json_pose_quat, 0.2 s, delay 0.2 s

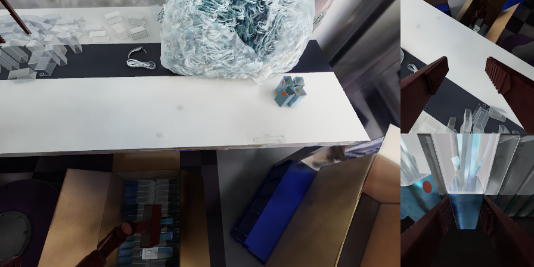R 437 -431 240, 19 -17 -97, 65 76 0, 29. L 545 105 911, -7 -50 -86, -99 15 0, 53. Camera 622 -505 1169, 28 30 -91, 73 -68 0
{"right": {"position": [0.437, -0.431, 0.240], "rotation": [0.120, 0.345, 0.930, -0.045], "gripper": 0.029}, "left": {"position": [0.545, 0.105, 0.911], "rotation": [0.197, 0.629, -0.732, 0.171], "gripper": 0.053}}

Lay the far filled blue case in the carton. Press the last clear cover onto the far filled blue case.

{"right": {"position": [0.437, -0.430, 0.240], "rotation": [0.121, 0.347, 0.929, -0.048], "gripper": 0.044}}
